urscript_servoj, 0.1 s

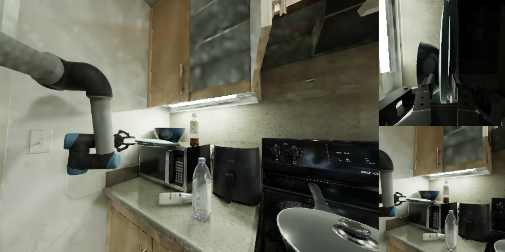R joints -147 -5 80 -253 -141 93, 605 320 313, 95 -31 -4, -3 2 -100, 28. Camera 72 -346 370, 90 44 6, 44 -90 1
servoj([-2.5718, -0.0808, 1.4026, -4.4091, -2.4575, 1.6171])
rq_move(170)

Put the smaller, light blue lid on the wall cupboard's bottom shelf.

servoj([-2.5931, -0.0799, 1.4001, -4.3971, -2.4305, 1.6166])
rq_move(186)
